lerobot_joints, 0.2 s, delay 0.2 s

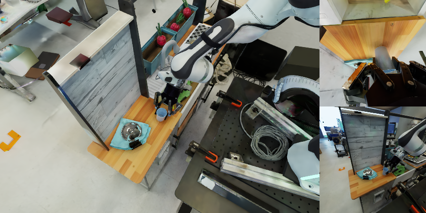R joints -49 72 38 -107 2 153 -121, 551 43 46, 2 66 -75, -100 0 -2, 47. Camera 316 408 848, 29 -43 -86, -83 -55 0
{"j1.pos": -49.4, "j2.pos": 72.1, "j3.pos": 38.1, "j4.pos": -106.8, "j5.pos": 1.7, "j6.pos": 152.5, "j7.pos": -120.8, "grip.pos": 56}

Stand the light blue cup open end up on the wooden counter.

{"j1.pos": -48.0, "j2.pos": 73.9, "j3.pos": 37.6, "j4.pos": -104.3, "j5.pos": 3.1, "j6.pos": 150.6, "j7.pos": -121.0, "grip.pos": 9}
